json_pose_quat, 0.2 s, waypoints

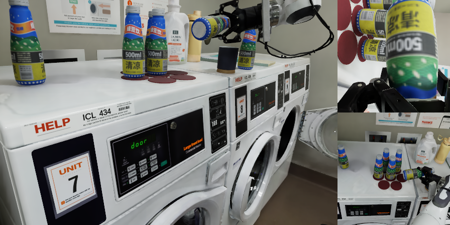R 655 -315 172, 75 62 -23, 16 18 97, 63. Camera 202 432 145, 61 -72 -33, -75 -66 5
{"arm": {"position": [0.655, -0.315, 0.172], "rotation": [0.274, 0.321, 0.717, 0.555], "gripper": 0.063}}

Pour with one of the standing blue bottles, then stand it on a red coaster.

{"arm": {"position": [0.654, -0.339, 0.163], "rotation": [0.249, 0.357, 0.698, 0.569], "gripper": 0.023}}
